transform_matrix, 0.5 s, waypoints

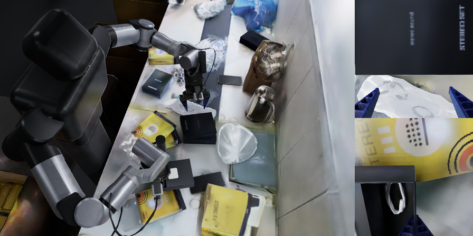R 318 -129 108, 0 0 -100, -94 -35 0, 2. L 428 272 119, 18 -37 -91, -94 -35 -5, 88. Camera 491 -474 1159, -11 54 -84, 98 21 0
right matrix: 0.351 -0.936 -0.003 0.318 -0.936 -0.351 -0.002 -0.129 0.000 0.004 -1.000 0.108; gripper: 0.002
left matrix: 0.302 -0.935 0.185 0.428 -0.861 -0.351 -0.370 0.272 0.411 -0.047 -0.911 0.119; gripper: 0.088

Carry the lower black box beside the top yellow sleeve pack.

right matrix: 0.363 -0.932 0.001 0.269 -0.932 -0.363 -0.004 -0.214 0.004 0.001 -1.000 0.108; gripper: 0.000
left matrix: 0.301 -0.935 0.184 0.428 -0.861 -0.350 -0.368 0.271 0.409 -0.048 -0.911 0.119; gripper: 0.090
